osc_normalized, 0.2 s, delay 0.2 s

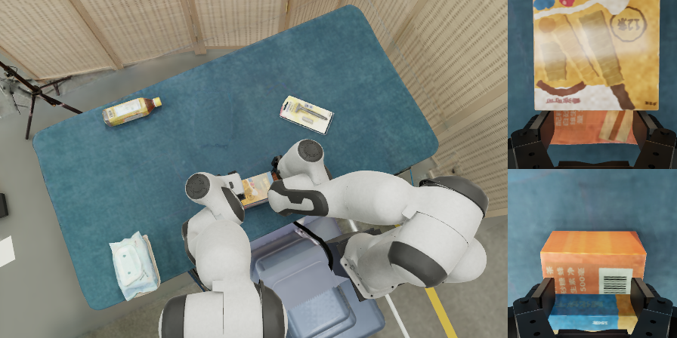R 339 -51 79, 1 20 -98, -100 5 0, 59. L 350 127 78, -1 -20 -98, -100 6 0, 61. Camera 144 131 1342, 21 -9 -97, -37 -93 1

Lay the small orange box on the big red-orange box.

[-0.003, -0.032, 0.007, 0.000, 0.000, 0.000, -0.40, 0.005, 0.039, -0.001, 0.012, -0.007, 0.010, -0.43]
